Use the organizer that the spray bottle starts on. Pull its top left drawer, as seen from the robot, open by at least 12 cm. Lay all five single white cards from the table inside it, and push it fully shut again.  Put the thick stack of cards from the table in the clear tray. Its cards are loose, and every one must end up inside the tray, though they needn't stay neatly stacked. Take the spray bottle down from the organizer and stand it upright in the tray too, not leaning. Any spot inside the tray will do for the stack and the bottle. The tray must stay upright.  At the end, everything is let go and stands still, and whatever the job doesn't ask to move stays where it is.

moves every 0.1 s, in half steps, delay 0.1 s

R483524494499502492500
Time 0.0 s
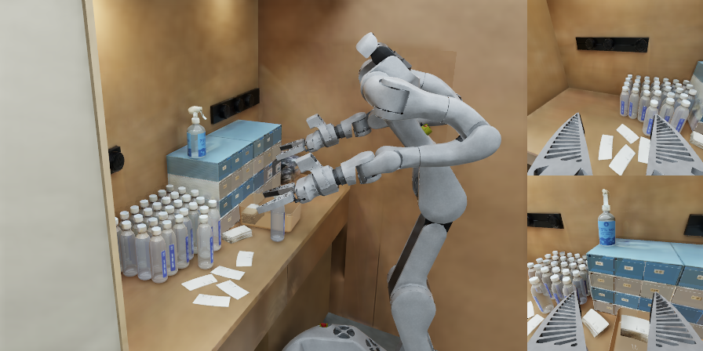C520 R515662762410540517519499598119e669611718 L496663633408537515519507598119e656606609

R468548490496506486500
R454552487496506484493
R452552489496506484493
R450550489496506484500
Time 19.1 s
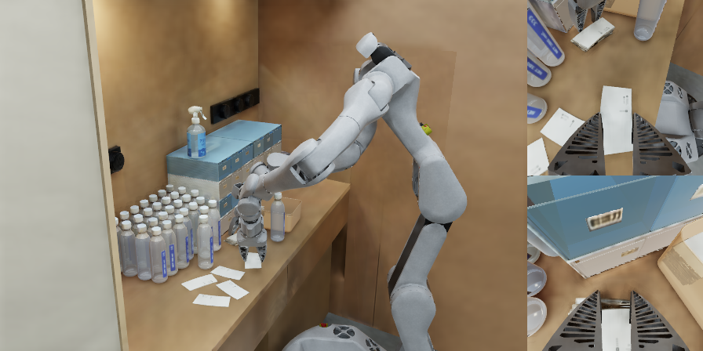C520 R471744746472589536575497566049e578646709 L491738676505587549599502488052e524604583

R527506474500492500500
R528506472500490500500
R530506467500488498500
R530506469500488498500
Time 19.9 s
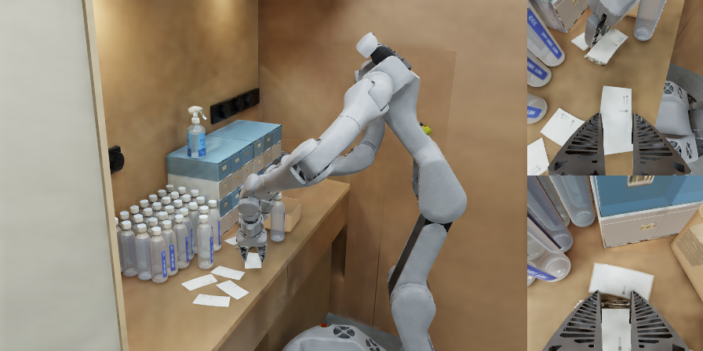C520 R479744733465589531561497579049e591649709 L491738676505587549599502488052e524604583

R533506477500480500500
R535506475500480500500
R537506476500480498500
R537506474500480498500
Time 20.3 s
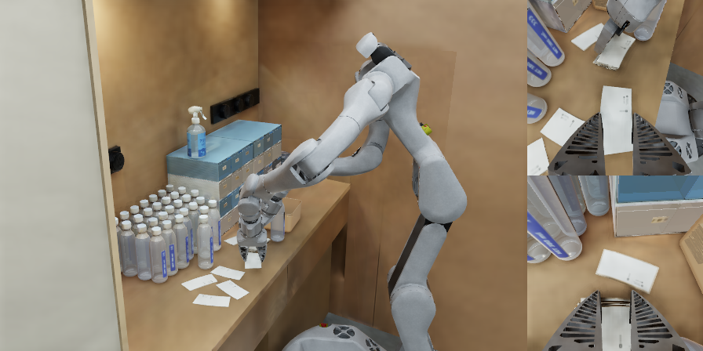C520 R485744726461589525548497587049e600651712 L491738676505587549599502488052e524604583

R537504476500478500500
R539506476500478500500
R542506480502478498500e541504518
R541506478500476498500e539502519
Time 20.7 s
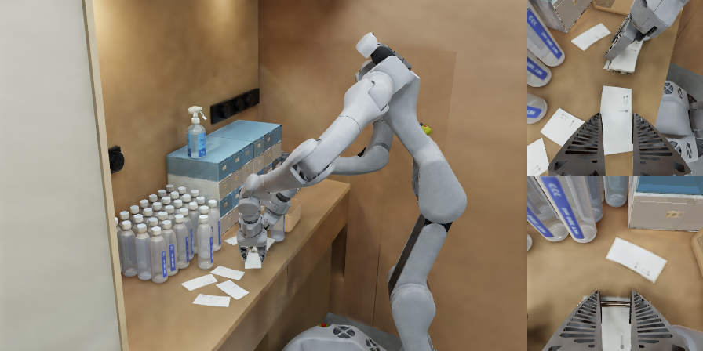C520 R490744722458588520536497593049e607653716 L491738676505587549599502488052e524604583

R540504482500476500500
R542504486502478500500
R543504490502480498500
R543504490502480498500
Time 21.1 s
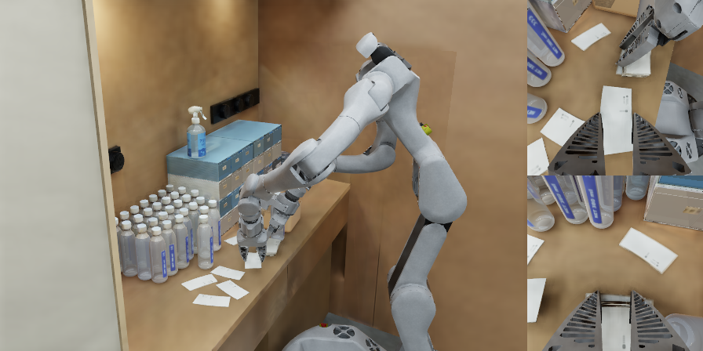C520 R496744717455589512521497598049e614654721 L491738676505587549599502488052e524604583

R543504492500480500500
R545504491500480500500
R548504497502482498500
R548504497500482498500
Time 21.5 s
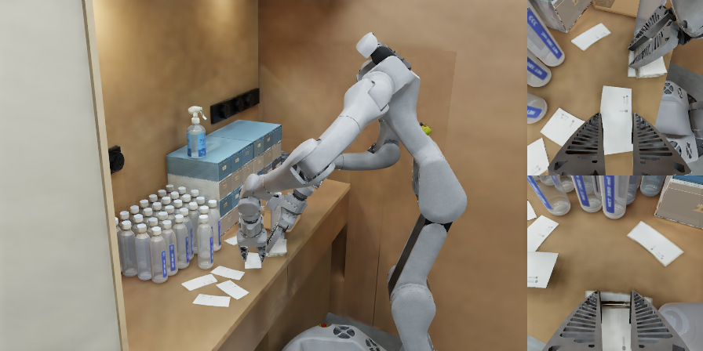C520 R503744716454588507508496600049e621654729 L491738676505587549599502488052e524604583

R547504501500480500500
R547504505500480500500
R546502508500482498500
R544502510500486498500
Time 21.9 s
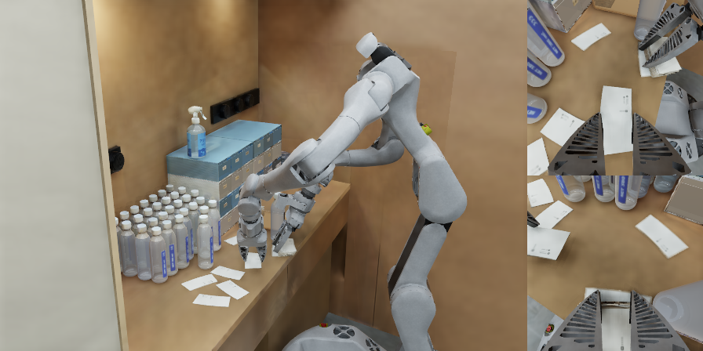C520 R511744716453588501494496600049e627653738 L491738676505587549599502488052e524604583

R529502508500492500500
R513502506e509496523
R505494503e502500512
R502486502
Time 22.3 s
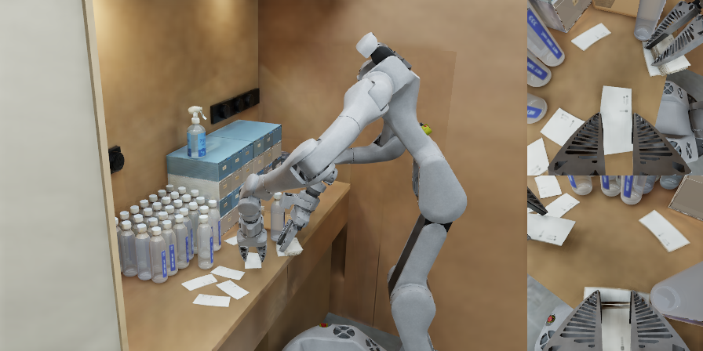C520 R515744717454589498489497599049e630652744 L491738676505587549599502488052e524604583

R502458500
R500434502
R502454498
R503484495
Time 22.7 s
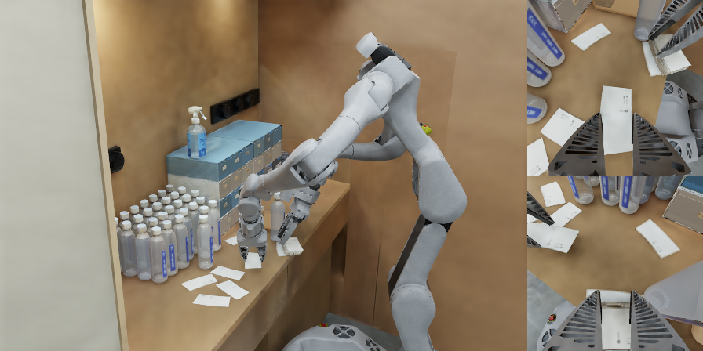C520 R515736717453588498489496599049e630652744 L491738676505587549599502488052e524604583

R504500497
hold
hold
hold
hold
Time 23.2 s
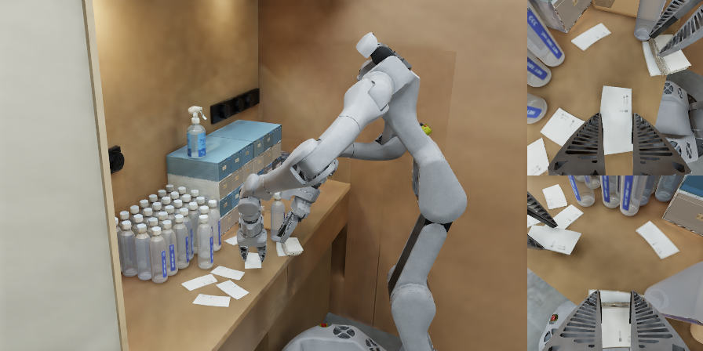C520 R516735717454589498489496599049e631652743 L491738676505587549599502488052e524604583

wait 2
R512496498507496503500
R523494495513490506500
R541492490520484513507
R549492493525480517507
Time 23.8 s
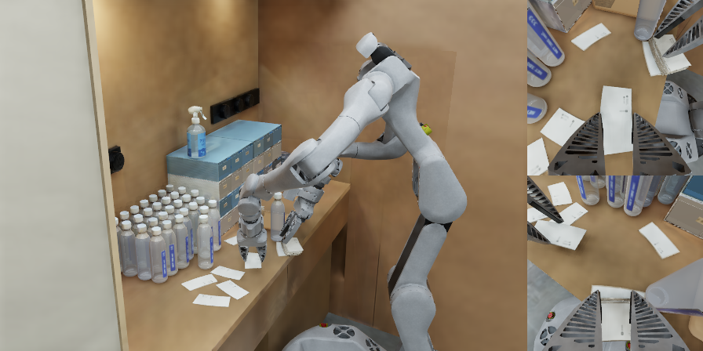C520 R519734715451587501485490598050e634650745 L491738676505587549599502488052e524604583

R557494492525478517505
R554492496525478517500
R554492494527478516500
R553492492527480516500
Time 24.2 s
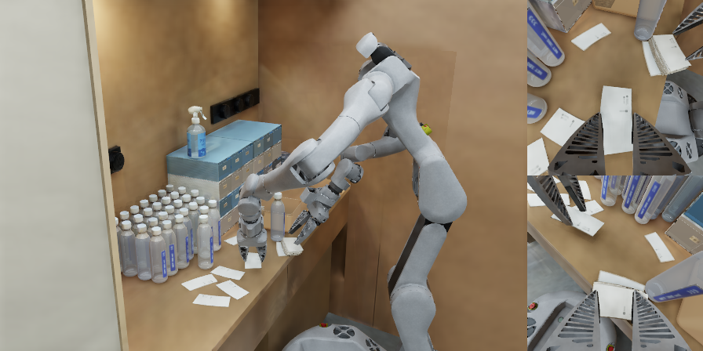C520 R529732712440580507473472592056e644643755 L491738676505587549599502488052e524604583

R546498493525480517500
R536504497525478517500
R520506501527478516500
R505504503527478518500e508492503
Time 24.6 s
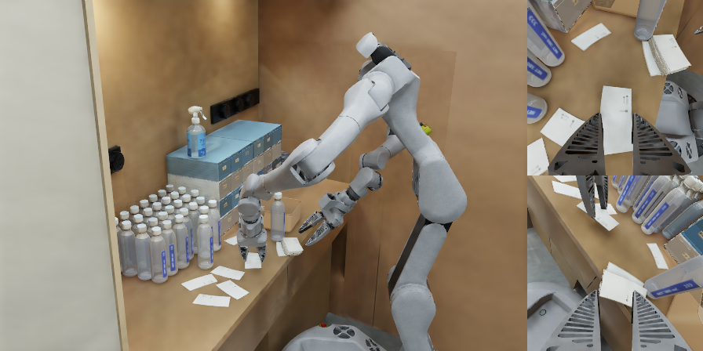C520 R539732710431571511465453581056e648639761 L491738676505587549599502488052e524604583

R496502503525478519500e510494497
R513508492522478515500
R513508492524478515500
R502504500527478518500
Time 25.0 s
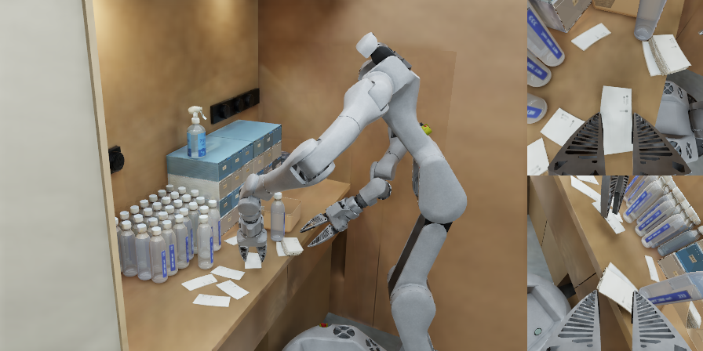C520 R540733710421560512461435565056e649638761 L491738676505587549599502488052e524604583

R498504502525478519500e503500492
R498504500525478519500e506498487
R513510492524478515500
R513510490524478515500
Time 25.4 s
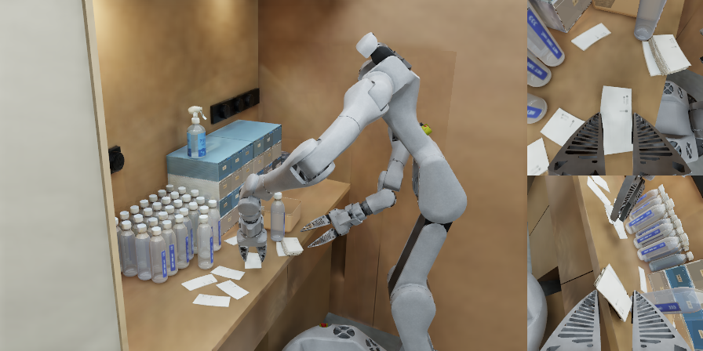C520 R541733710413548510461420546056e649638760 L491738676505587549599502488052e524604583

R501506496525478519500
R497504494523478519500e499506482
R497504494523478519500e503504477
R509512493524480515500
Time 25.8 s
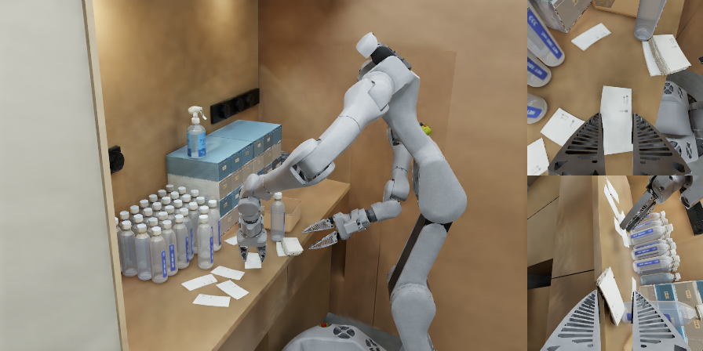C520 R542734710406535503467409525056e648640759 L491738676505587549599502488052e524604583

R509510493524478515500
R501506494525478517500
R496510499518484514500e495510477
R495514497511490508500e500506470
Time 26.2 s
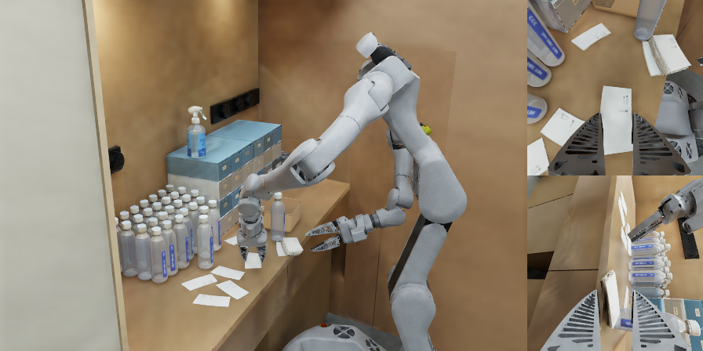C520 R544736709403525495475403505056e646641756 L491738676505587549599502488052e524604583

R505518491504494501500
R506514489
R499510494503496504500
R495508495503496506500
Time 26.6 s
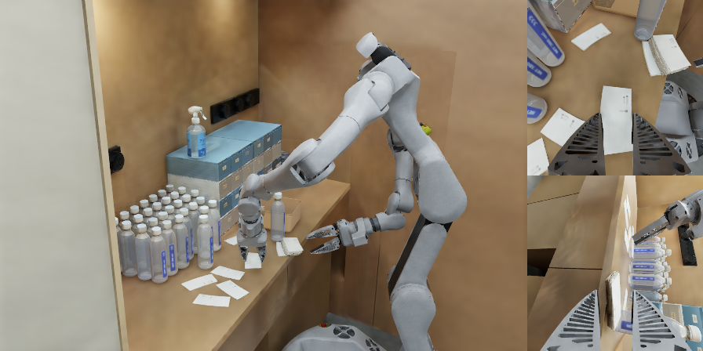C520 R545739709403524493476403501056e646642752 L491738676505587549599502488052e524604583

R493508495505494503500e500504474
R493504493e504500475
R509510491
R509504491
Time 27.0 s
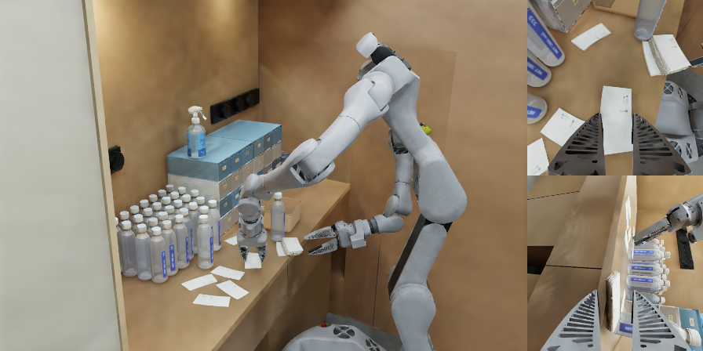C520 R543740709403522492479402497056e646643748 L491738676505587549599502488052e524604583

R503502495
R501500494
R501500494
hold
hold
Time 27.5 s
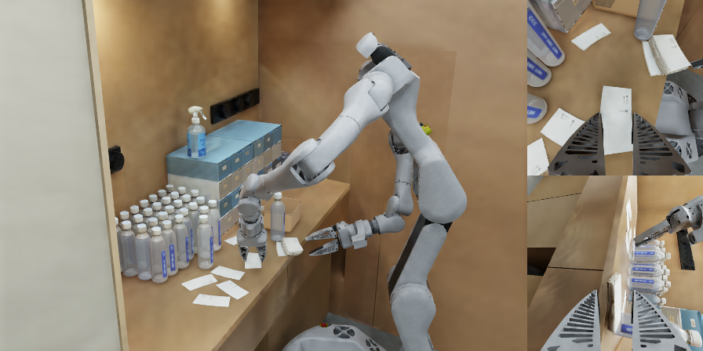C520 R544741708403522491478402498056e646643748 L491738676505587549599502488052e524604583

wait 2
R479508495
R458514490
R444510488501500504494
R444508488499500504494
R452506491
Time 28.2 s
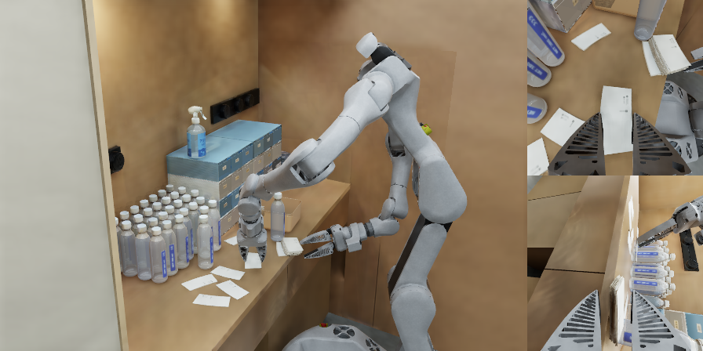C520 R537744707403522491478402497051e643646746 L491738676505587549599502488052e524604583

R459506494e485510482
R475502498500500500488e497502482
R492500497500500500488
R506498497500500498486
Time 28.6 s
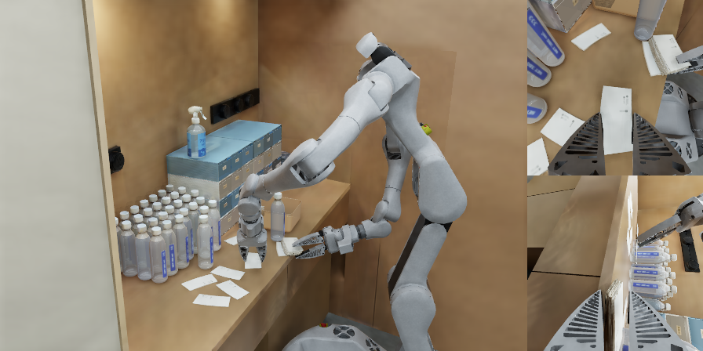C520 R531744706403521491479402498039e639648743 L491737676505587549599502488052e524604583

R502496500500500500493
R501494504500500500491
R499494506
R499494506502500502492
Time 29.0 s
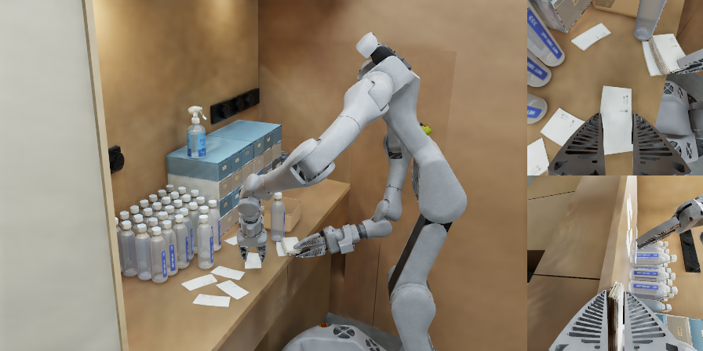C520 R531744705403522490478402499024e640647743 L491737676505587549599502488052e524604583

R501494508502500502495e507496493
R501494508e509494493
R504498499
R502488498
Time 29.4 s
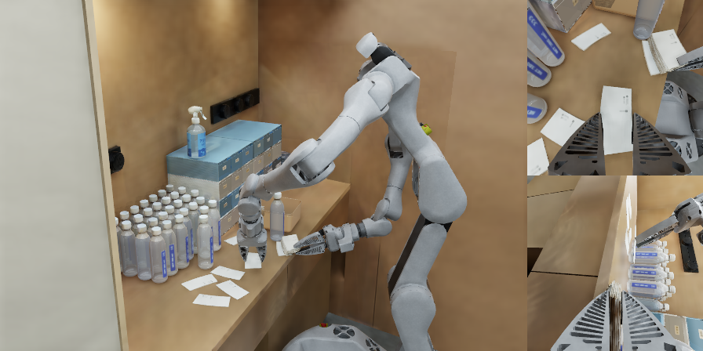C520 R531743706403521490479402497019e642646743 L491737676505587549599502488052e524604583

R498478500
R501458506
R501442508
R503462508
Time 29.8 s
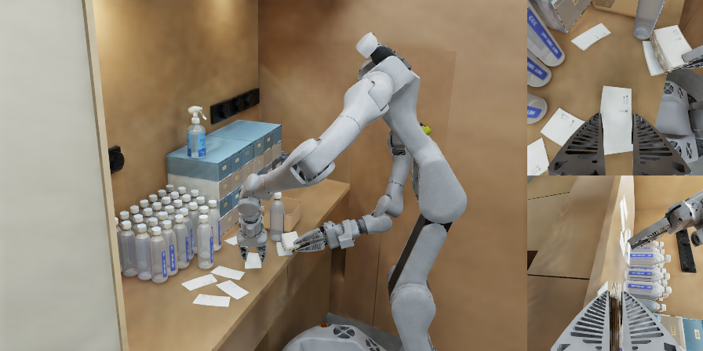C520 R531737705403521490479402499018e645644745 L491737676505587549599502488052e524604583

R505488507
R503500506
R501498506
R499498506
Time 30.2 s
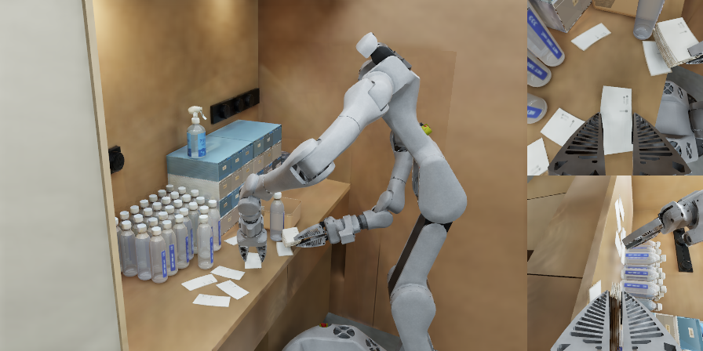C520 R531734705403521490479402498018e647642747 L491737676505587549599502488052e524604583

hold
hold
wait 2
R509486495
R518472487
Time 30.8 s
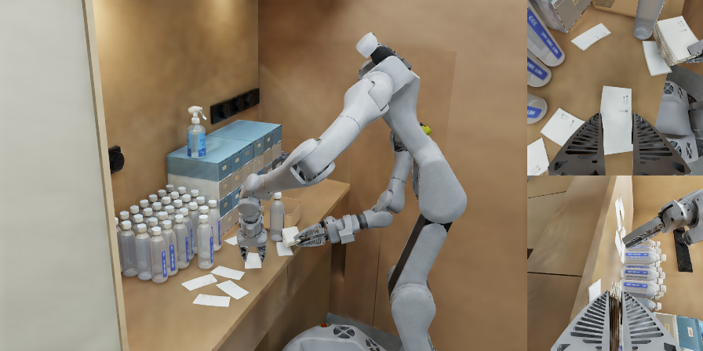C520 R531733706403521491479402498018e648641748 L491737676505587549599502488052e524604583

R522442485
R520416487
R515394494
R512388498
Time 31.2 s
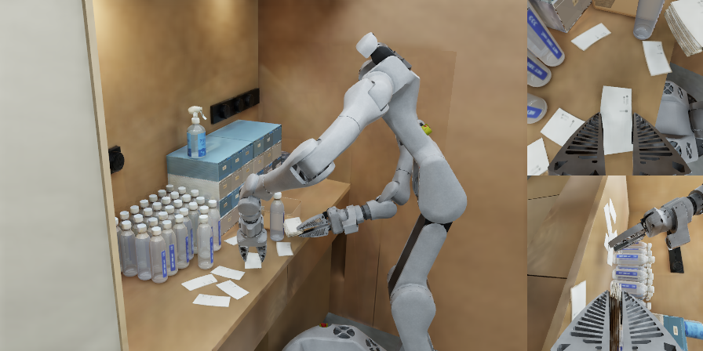C520 R534717703403521491479402498018e655634754 L491737676505587549599502488052e524604583

R508384501
R508386501
R501388510
R497392519
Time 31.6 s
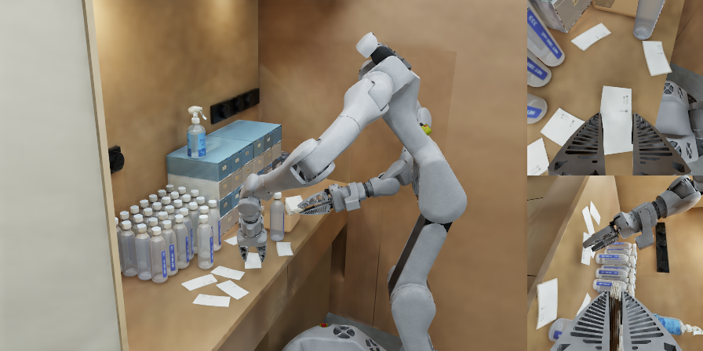C520 R534696703403521491480402498018e660626761 L491737676505587549599502488052e524604583

R483428539499504494500e513460534
R474466554499508492500e506474525
R468480557499508492500
R481490533499504494500
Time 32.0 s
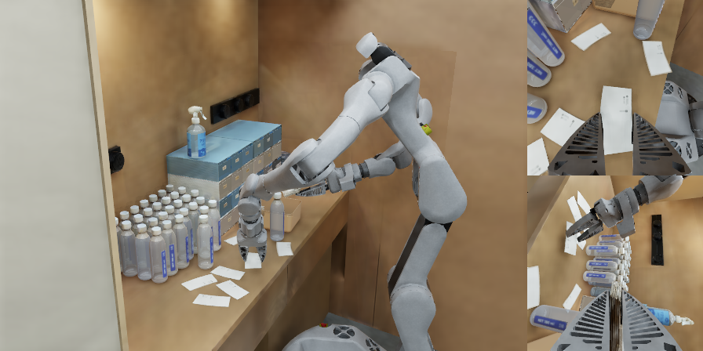C520 R529683712403524494476403498018e662619769 L491737676505587549599502488052e524604583

R479498537499504494500
R471504553499506492500
R463500564499508494500
R476500542499506496500
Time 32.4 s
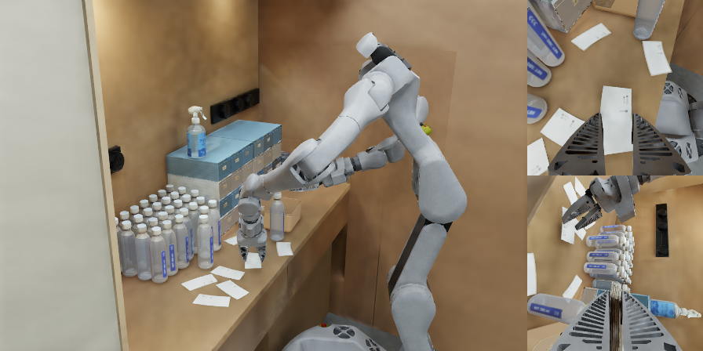C520 R524682721404528498472404500018e660618773 L491737676505587549599502488052e524604583

R474500540499504496500
R466500556499506494500
R459496565501508494500
R474498540
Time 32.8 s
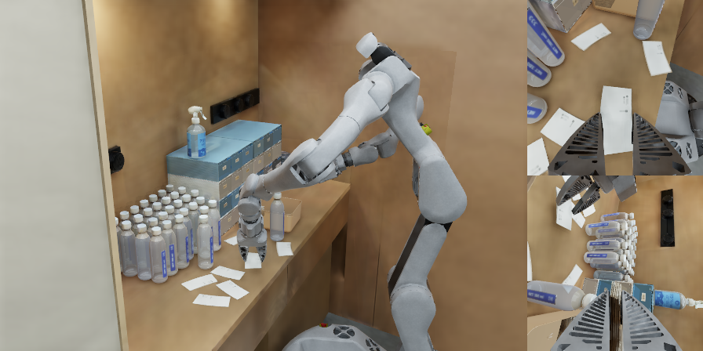C520 R518683732405532502468405501018e657619778 L491737676505587549599502488052e524604583

R472498541500504498500
R465500554499506494500
R459496563499506494500e481502519
R471496539e489502510
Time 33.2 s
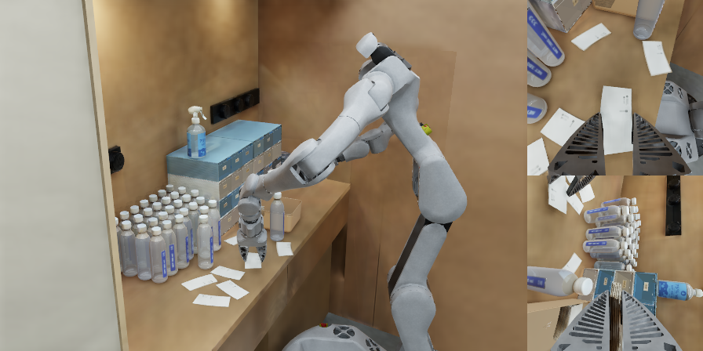C520 R512683743407535507465406503018e653619782 L491737676505587549599502488052e524604583

R480504531499504494500
R472506546499506492500
R459498563499508494500
R472498541
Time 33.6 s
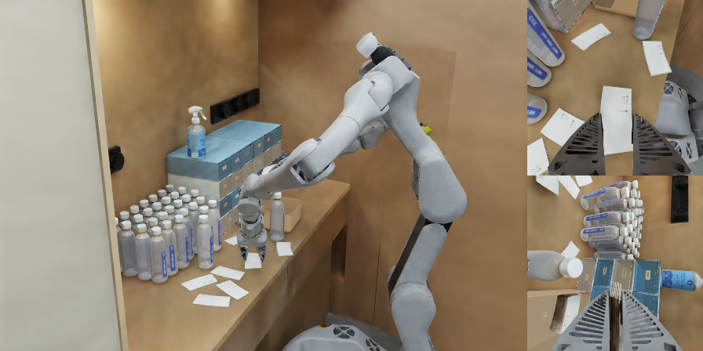C520 R506683752409539510461408504018e650619785 L491737676505587549599502488052e524604583

R471498539499504496500
R467502551499506494500
R458500559499506494500
R473502536
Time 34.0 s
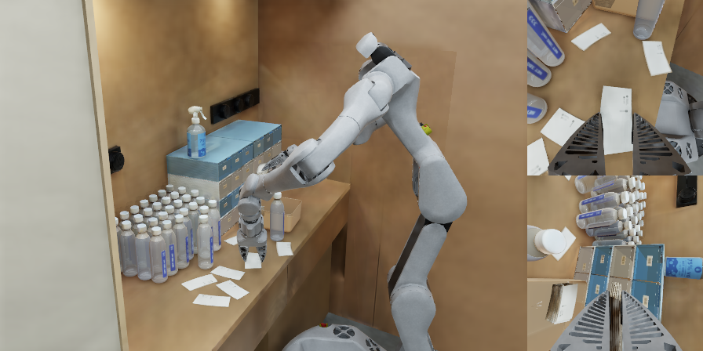C520 R500683763411543514458410507018e646621788 L491737676505587549599502488052e524604583

R476520530500504498500
R475544536499504496500
R466550545499506496500
R476526530
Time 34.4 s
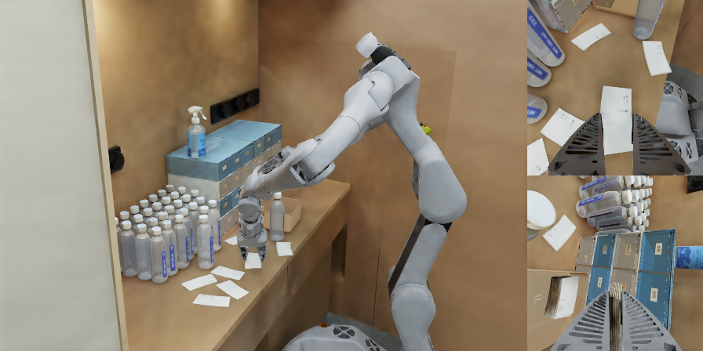C520 R496689771413546517455411508018e643623789 L491737676505587549599502488052e524604583

R485536510
R494560501
R493574505
R490546503
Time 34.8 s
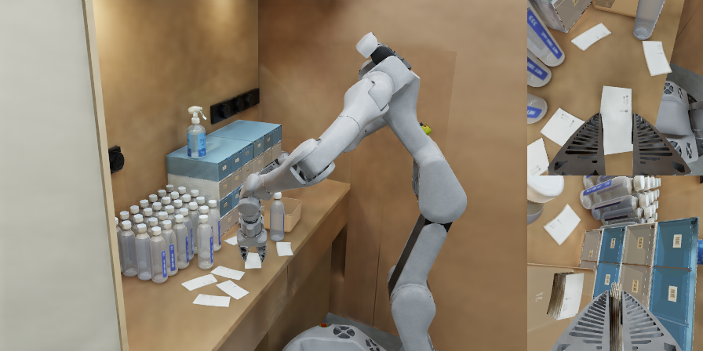C520 R494699774413546518455411508018e641628786 L491737676505587549599502488052e524604583

R490546501
R492560497
R494574499
R492542499
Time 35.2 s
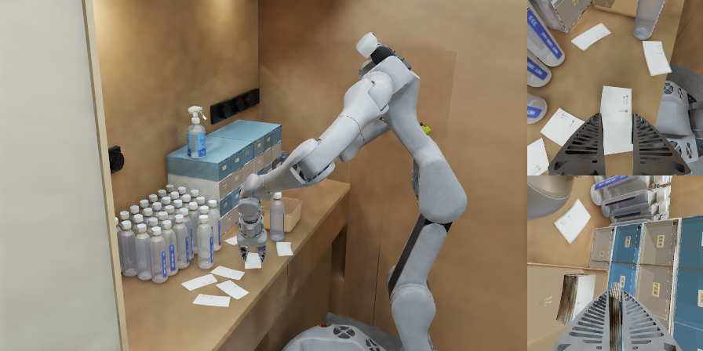C520 R493711774413546518454411507018e639633782 L491737676505587549599502488052e524604583

R488542500
R486558498
R490550499
R488532500
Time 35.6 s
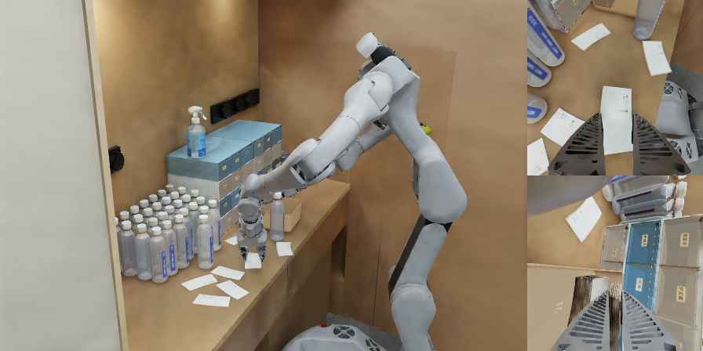C520 R493721775413546518454411507018e637637779 L491737676505587549599502488052e524604583

R491530495
R493520495496500501512
R493506495496500501512
R493500497498500500507
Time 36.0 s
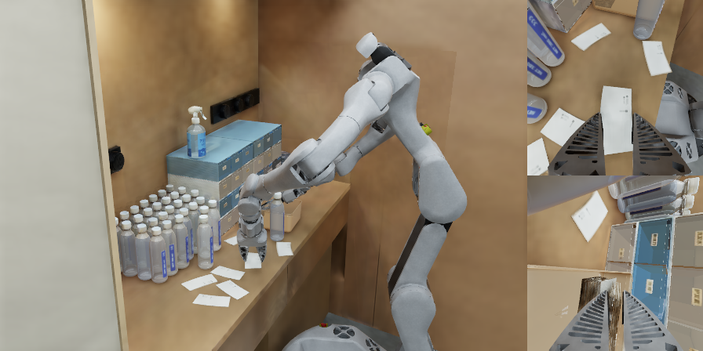C520 R492726775413546518454411508029e635639777 L491737676505587549599502488052e524604583

R494498499
R496500499
R496500499
R519498493498500500506
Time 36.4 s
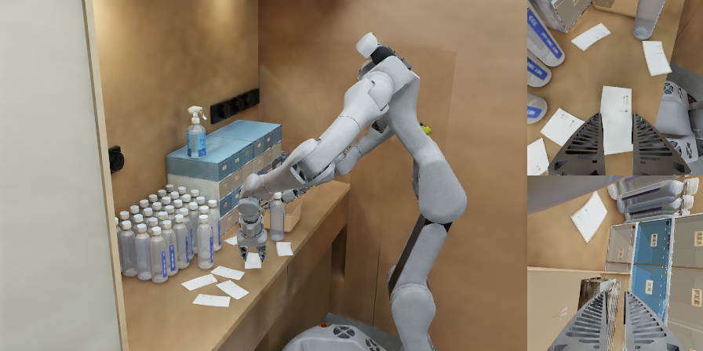C520 R492726775413546518454411508029e636639777 L491737676505587549599502488052e524604583

R545498487500500500506
R558488483
R557474490
R536432495
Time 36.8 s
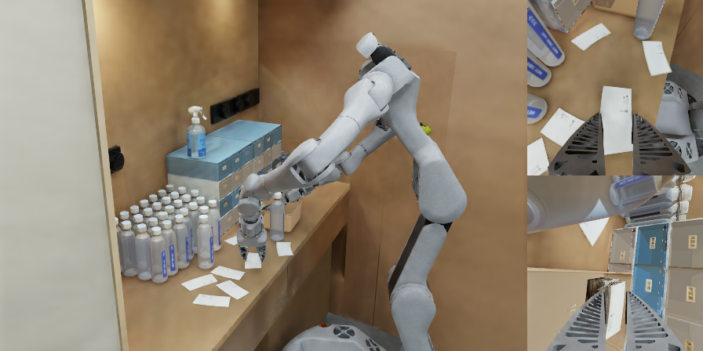C520 R498724772413546518455411509034e640636777 L491737676505587549599502488052e524604583

R522404497
R512434496
R511484494
R508502501e507498495
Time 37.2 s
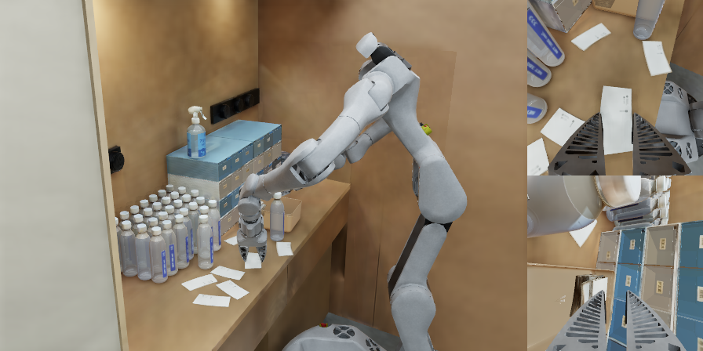C520 R501710772413546518455411509034e645629782 L491737676505587549599502488052e524604583

R504500501e507500493
R504502499
R504502497
hold
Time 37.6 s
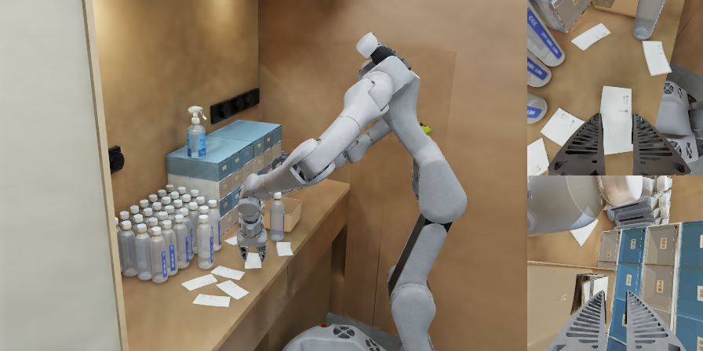C520 R502710772413546518455411508034e645629781 L491737676505587549599502488052e524604583

hold
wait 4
R486484490500502502506
R471466480500506502506
R449440469499510504513
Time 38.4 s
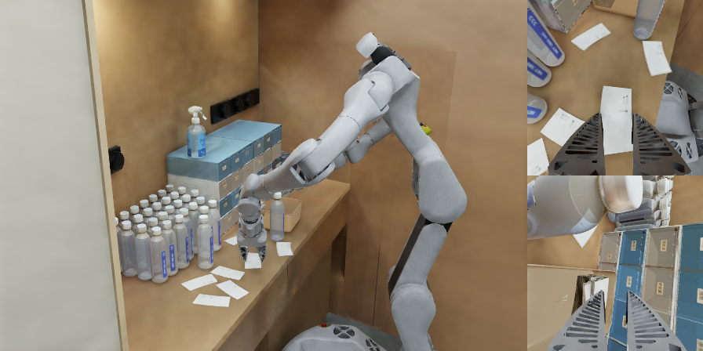C520 R501709769414547519454412508039e643631779 L491737676505587549599502488052e524604583

R432420463499514506510
R425410460501514506515
R422406461501514508510
R420406463499514508515
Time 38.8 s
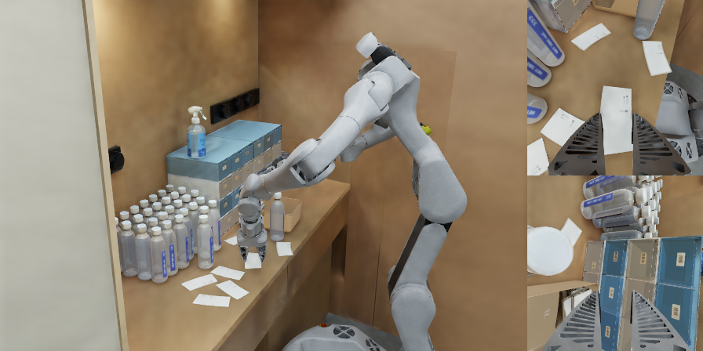C520 R491697761415546525455411510055e636640774 L491737676505587549599502488052e524604583

R420408461497516508510e423572414
R421410459499516508515e426568392
R429424444497512505510
R454452462497506505506
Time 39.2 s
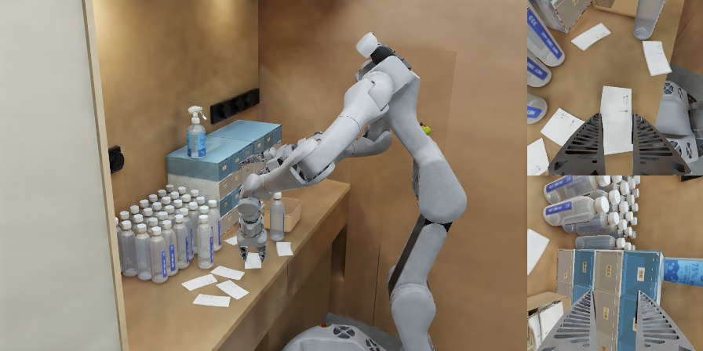C520 R478680753416542534460409513073e622652760 L491737676505587549599502488052e524604583

R477478483e483510468
R495496497e500502488
hold
hold
